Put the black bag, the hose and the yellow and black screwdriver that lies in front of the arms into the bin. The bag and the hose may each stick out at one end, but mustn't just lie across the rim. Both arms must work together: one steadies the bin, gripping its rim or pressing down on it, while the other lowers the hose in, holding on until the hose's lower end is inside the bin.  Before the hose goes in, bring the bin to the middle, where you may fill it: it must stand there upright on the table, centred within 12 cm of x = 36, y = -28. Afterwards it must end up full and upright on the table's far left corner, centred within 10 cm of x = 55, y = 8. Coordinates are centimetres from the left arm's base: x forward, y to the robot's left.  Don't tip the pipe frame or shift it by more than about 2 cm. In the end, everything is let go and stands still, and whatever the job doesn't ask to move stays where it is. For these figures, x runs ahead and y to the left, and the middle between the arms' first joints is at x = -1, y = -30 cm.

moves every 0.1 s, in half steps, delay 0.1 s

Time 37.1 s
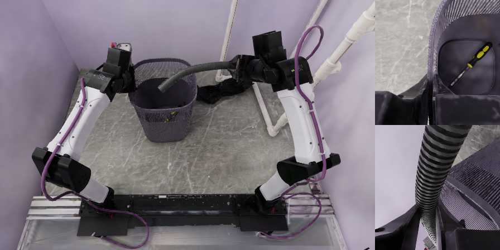C559 R541639393486566574492574433021 L451669396499566575600494507006

L533504524513512498495
L533508524513512498495
L531508523510514498495
L531508523508514498495
R499504502 L531508523505514498495
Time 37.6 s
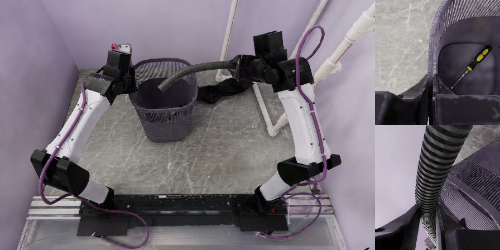C559 R542638393486566574492574433021 L451669396499563577600493507005

L531508523505514498495
L529508522505514498495
L530508520505514498495
L528508519505512498495
L524508515504510497495
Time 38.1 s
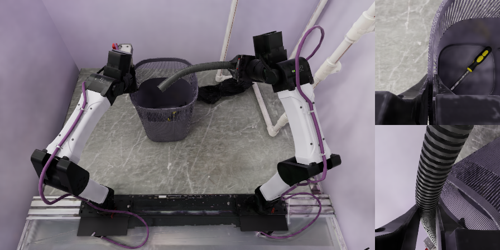C559 R542638393486566574492574433020 L453669398500562579600494505006

L520508513501508498495
L518508509499508497495
L518508509499508497495
L516508508499506497495
L514508508499506497495
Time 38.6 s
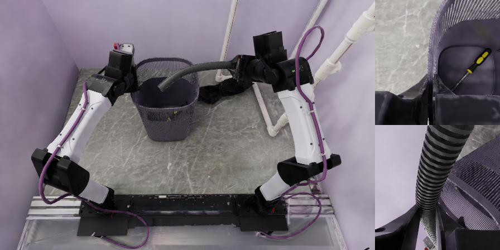C559 R542638393486566574492574433020 L453669399501561579600493503006

L513508505
L510508503
L507508499
L504508497
L503508495
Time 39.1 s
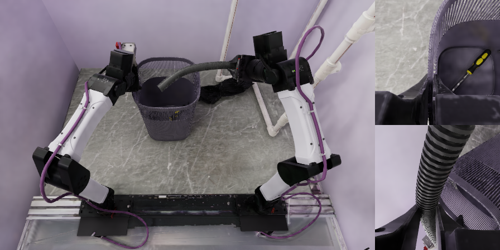C559 R542638393486566574492574433020 L455669400503560580600493501005

L503508495
R486506513504500493490 L503508495
R473510524508498484490 L503508495
R455516542513494471490 L503508495
R441522555516492461490 L503508495
R436524561520490454490 L503508495
R438512562526492451490 L503508495
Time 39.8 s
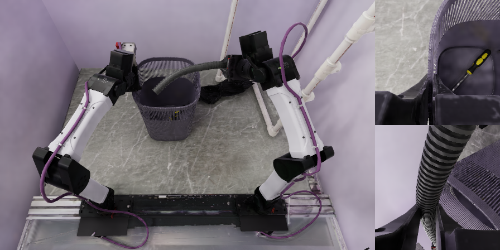C559 R534643398490565575502576435020 L455669400503560580600493501005

R438500553532490449490 L503508495
R437492546533490450490 L503508495
R435492542534490448490 L503508495
R434496540533490447490 L503508495
R431502536530490448490 L503508495
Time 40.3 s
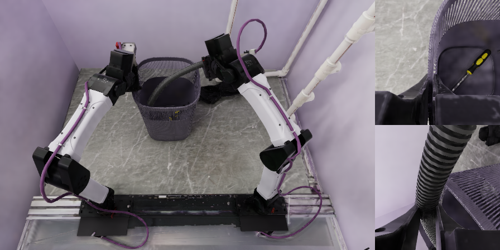C559 R518650407500556583532579447020 L455669400503560580600493501005

R429506530528490447490 L503508495
R452496522523494460490 L503508495
R457504518520496463490 L503508495
R459512517520498463490 L503508495
R458518516517498464490 L503508495
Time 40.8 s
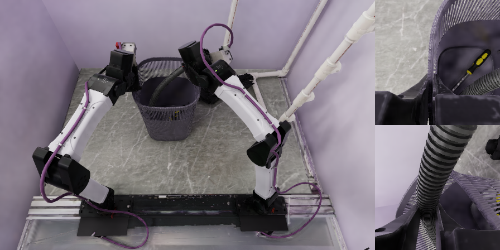C559 R506656411505548588552574457020 L455669400503560580600493501005

R449538516513496462490 L503508495
R450552514512496461490 L503508495
R457552513512498461490 L503508495
R462552512511498463490 L503508495
R468546510509500466490 L503508495
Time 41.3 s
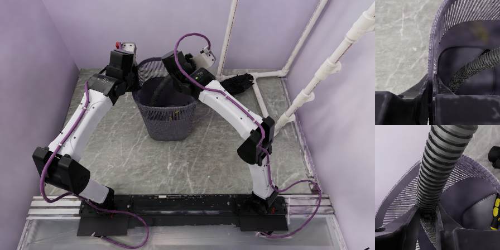C559 R496665414509542590567565464020 L455669400503560580600493501005

R474542507507500470490 L503508495
R479536505506502472490 L503508495
R484528500506502476490 L503508495
R488524498505502478490 L503508495
R490518497504502480490 L503508495
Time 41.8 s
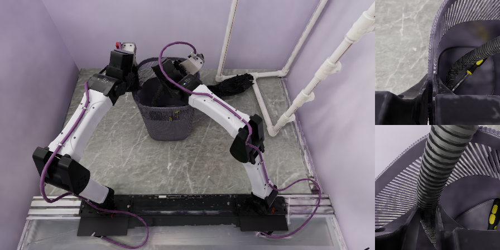C559 R490673417512538592575557467020 L455669400503560580600493501005

R493518496503502481490 L503508495
R493520496503502481490 L503508495
R491520495503500481490 L503508495
R491518495502500483490 L503508495
R494516494502502483490 L503508495
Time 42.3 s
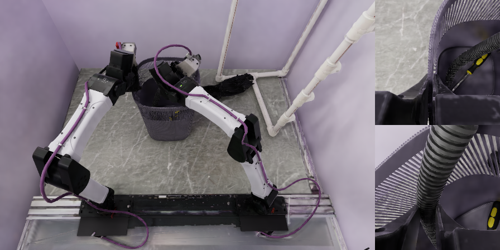C559 R489675417513536592578554468020 L455669400503560580600493501005

R497514494501502485490 L503508495
R498510492502502488490 L503508495
R500506491501502489490 L503508495
R500504491501502489490 L503508495
R500506491501502489490 L503508495
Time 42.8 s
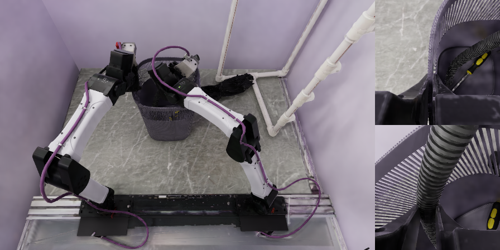C559 R488676417513536592579553468020 L455669400503560580600493501005

R500506491501502489490 L503508495
R501508494500502491490 L503508495
R504508497 L503508495
R504508500 L503508495
R504504500 L503508495
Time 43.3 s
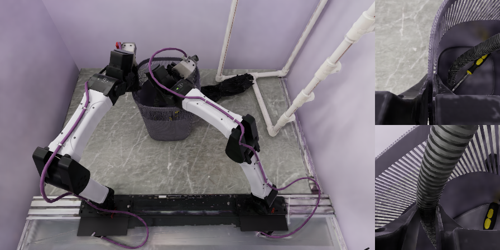C559 R488677416516534593581550468020 L455669400503560580600493501005

R502502501 L503508495
R502502501 L503508495
L503508495
L503508495
L503508495
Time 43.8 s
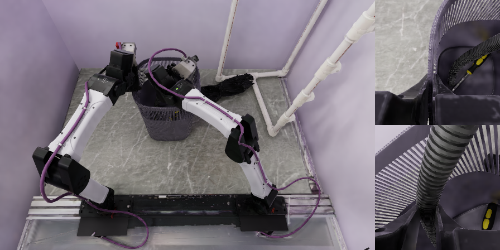C559 R488677416516535592581549468020 L455669400503560580600493501005

L503508495
L503508495
L503508495
R499496502 L503508495
R499496502 L503508495
R499496502 L503508495
R500496500 L503508495
R498496499 L503508495
R498496499 L503508495
R498496499501500503530 L503508495
R500496500501500503530 L503508495
R500496500501500503528 L503508495
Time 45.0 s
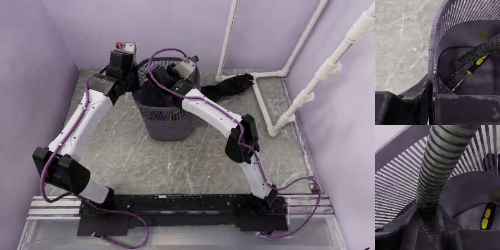C559 R488678416516535592581548467046 L455669400503560580600493501005

L503508495
L503508495
L503508495
L503508495
R493480478 L503508495
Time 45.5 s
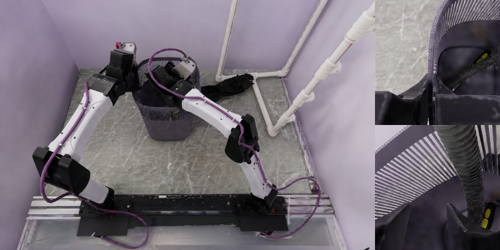C559 R488678416516535592581548467048 L455669400503560580600493501005

R489464458 L503508495
R506428451503498504500 L503508495
R523390449504498505500 L503508495
R554360458507500508500 L503508495
R575336470511502513500 L503508495
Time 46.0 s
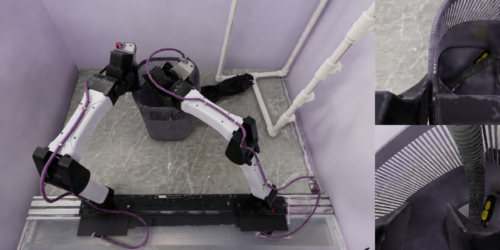C559 R488670411513535593581550469048 L455669400503560580600493501005

R565374476509502509500 L503508495
R574390485507500508500 L503508495
R580404490503500506500 L503508495
R590428500499498506500 L503508495
R597436504498500508500 L503508495
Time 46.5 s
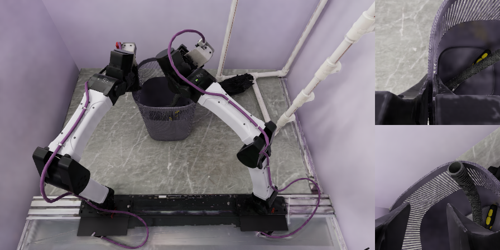C559 R500648409512530594575560471048 L455669400503560580600493501005

R596448506496498512500 L503508495
R589486511492500511500 L503508495
R580524520485500510500 L503508495
R573548525483500511500 L503508495
R564556529484500517500 L503508495
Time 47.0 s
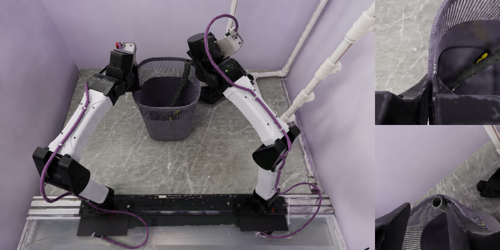C559 R520643413514534593568565465048 L455669400503560580600493501005

R556556527487500520500 L503508495
R552548525491500525500 L503508495
R548544525493502526500 L503508495
R547546527495502527500 L503508495
R544548528495502527500 L503508495
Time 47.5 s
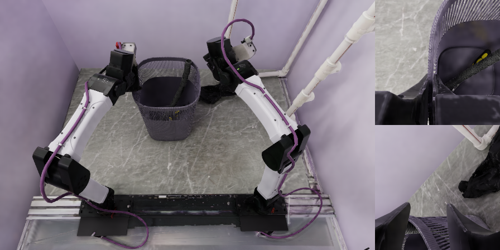C559 R533658419515546588560566455048 L455669400503560580600493501005

R543552525496502525536 L503508495
R543552525496502525536 L503508495
R541550524496502525525 L503508495
R540548523498504526500 L503508495
R541550522499504524500 L503508495
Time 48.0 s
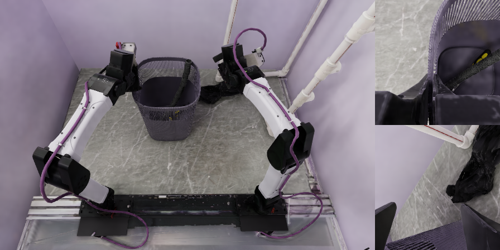C559 R544672424515554583550568447083 L455669400503560580600493501005

R541554522499504524500 L503508495
R541552522499502524500 L503508495
R542550523500502525500 L503508495
R542554523499502524500 L503508495
R541560522499502522500 L503508495
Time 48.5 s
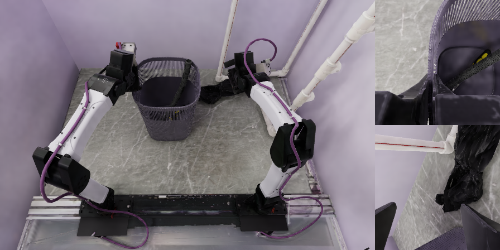C559 R555686427513560579538570440083 L455669400503560580600493501005

R538564522498502521500 L503508495
R537574524498502521500 L503508495
R539582525495502522500 L503508495
R539588525493502521500 L501508494
R540588523493502521500 L503508495
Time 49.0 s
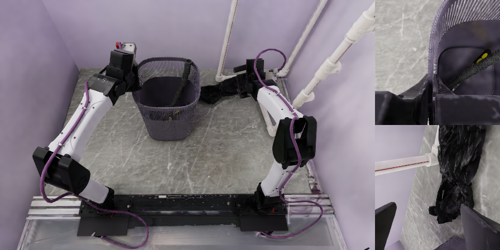C559 R565698430510564576527572436083 L455669400503560580600493501005

R534582525496502520500 L503508495
R528574524497502519500 L503508495
R522564523499500515500 L503508495
R517552520500500513500 L501508494
R510536512500498509500 L503508495
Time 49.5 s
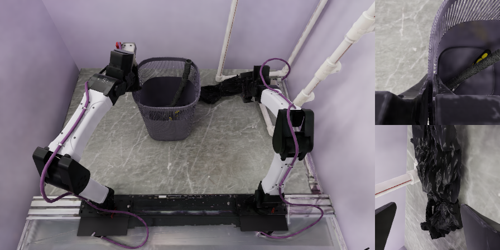C559 R573711434507567574518572433083 L455669400503560580600493501005

R505530516501498507500 L503508495
R502528517499498506500 L501508494
R501530519499498506500 L503508495
R503528520 L501508494
R505516525 L501508494
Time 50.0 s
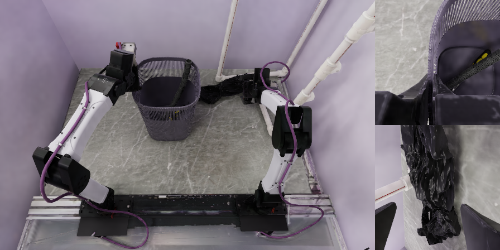C559 R573717435505569572517570431083 L455669400503560580600493501005

R505504530504498505500 L503508495
R504500531507498504500 L503508495
R504500527505498503500 L501508494
R502498522 L501508494
R501496519 L503508495
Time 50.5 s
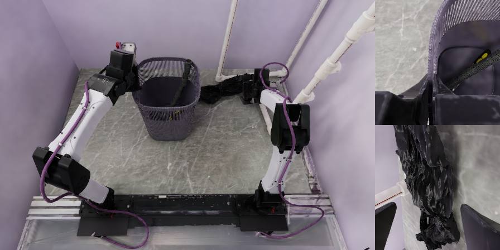C559 R574719437504569572516571431083 L455669400503560580600493501005

R500494516 L503508495
R501496514 L501508494
R502498513 L501508494
R502498513 L503508495
R502498510 L503508495
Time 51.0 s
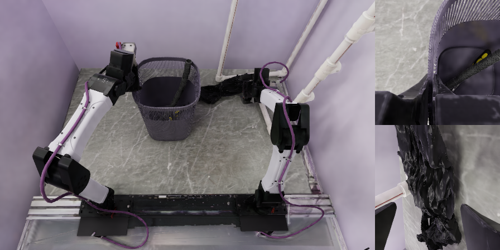C559 R574719438504569572516571432083 L455669400503560580600493501005

R501498507 L501508494
R498496504 L503508495
R498496504 L503508495
L501508494
L503508495
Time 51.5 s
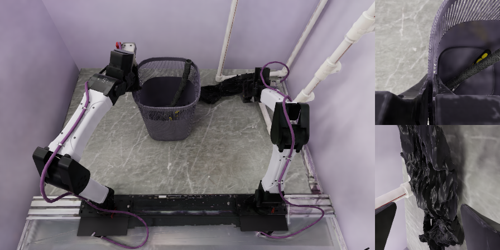C559 R574718440503568573515572433083 L455669400503560580600493501005

L503508495
L503508495
L501508494
L501508494
L501508494
R504520505 L503508495
R510536512500496500500 L501508494
R511548526 L501508494
R509546539 L501508494
R506530553 L503508495
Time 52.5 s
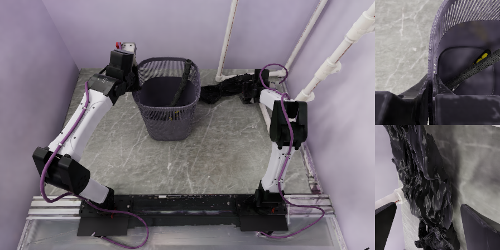C559 R576726442503570572515571431083 L455669400503560580600493501005

R501512562 L501508494
R501504562 L501508494
R502506556 L501508494
R501510537 L503508495
R501516523 L501508494
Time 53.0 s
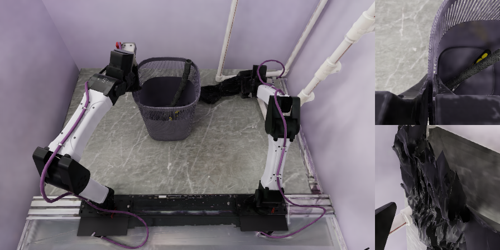C559 R576727456502566576516574435083 L455669400503560580600493501005

R500516504494500499500 L501508494
R499512497494500499500 L503508495
R500508491494500499460 L501508494
R500508491494500499460 L501508494
R499506493496500500460 L501508494
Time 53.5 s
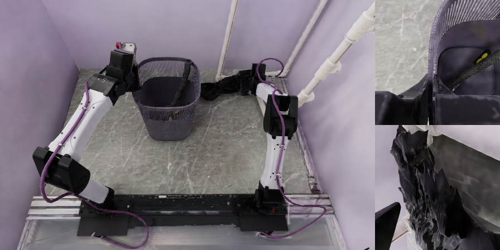C559 R576729457502567574516573433048 L455669400503560580600493501005

R500502496498500499460 L501508494
R501500498498500499460 L501508494
R500498500500500500460 L503508495
R500498500500500500460 L501508494
R500498500500500500460 L501508494
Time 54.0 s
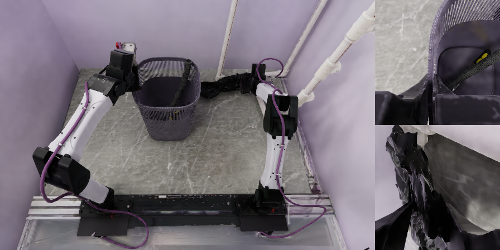C559 R576729456502568573516572433043 L455669400503560580600493501005

L501508494
L501508494
R499472493 L501508494
R499446486 L501508494
R501406473500504500490 L501508494
R503366461503510499490 L501508494
R506328455510516498490 L501508494
R506356467512516499490 L501508494
R506368463509520500490 L501508494
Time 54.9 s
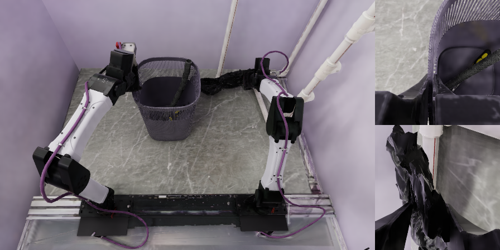C559 R577710452506566575515574434043 L455669400503560580600493501005

R503390456504522502490 L501508494
R500386448503526504490 L501508494
R499352450512526504490 L501508494
R502324454519526503490 L501508494
R503362465517520502490 L501508494
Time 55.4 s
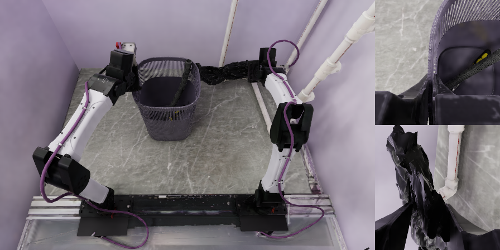C559 R578690446514563576507576436043 L455669400503560580600493501005

R502372467517520502490 L501508494
R500386466514520503490 L503508495
R493374467516518504490 L501508494
R489346465523518503490 L501508494
R480330457526514502490 L501508494
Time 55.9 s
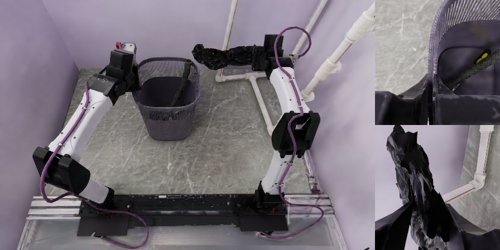C559 R578668443521554581501583444043 L455669400503560580600493501005

R472332451527510501490 L501508494
R453352439522504496490 L501508494
R442372431517498493490 L501508494
R426392422513494489490 L501508494
R420400417511490483490 L501508494
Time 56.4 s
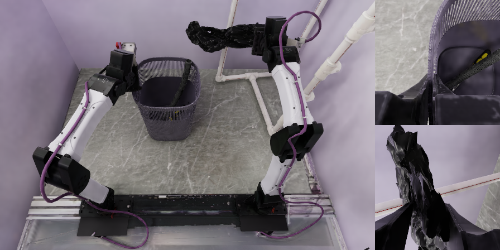C559 R568640436521540589504591458042 L455669400503560580600493501005

R435428427506492480490 L501508494
R458450439503494481490 L501508494
R481470456501498485490 L501508494
R491484466500500487490 L501508494
R489484469501500489490 L501508494
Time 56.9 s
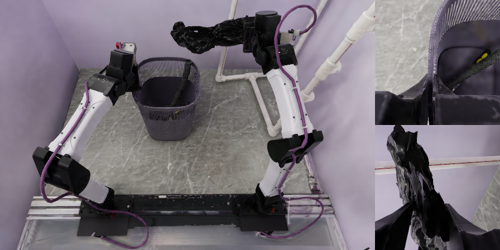C559 R557631428519536592514591462042 L455669400503560580600493501005

R486480470502498492490 L501508494
R489478469502498492490 L501508494
R491476470502498492490 L501508494
R489474469504498493490 L501508494
R492474473505500496490 L501508494
